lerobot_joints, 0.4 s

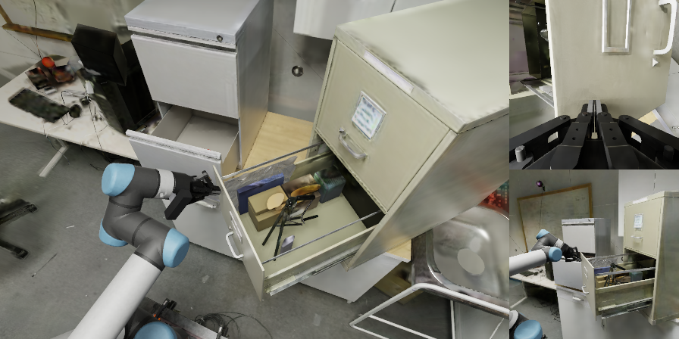R joints -185 -120 116 -130 -118 117, 404 -13 396, 56 -52 -65, -48 44 -76, 1. Camera 19 -301 1102, 57 23 -79, 39 -92 1
{"j1.pos": -184.6, "j2.pos": -119.6, "j3.pos": 116.1, "j4.pos": -129.5, "j5.pos": -117.9, "j6.pos": 116.8, "grip.pos": 1}

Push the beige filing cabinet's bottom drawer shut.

{"j1.pos": -190.9, "j2.pos": -115.0, "j3.pos": 114.0, "j4.pos": -134.3, "j5.pos": -113.5, "j6.pos": 111.8, "grip.pos": 0}
